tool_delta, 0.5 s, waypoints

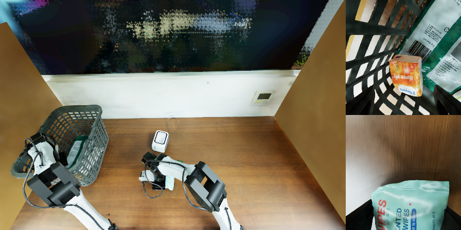R -96 870 304, -13 99 -1, -2 1 100, 62. L -634 767 343, -31 95 -4, 79 28 55, 68. Camera 894, -1 73 69, 100 2 0

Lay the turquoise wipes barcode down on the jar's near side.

R499500499500500500517 L492497527494500506499
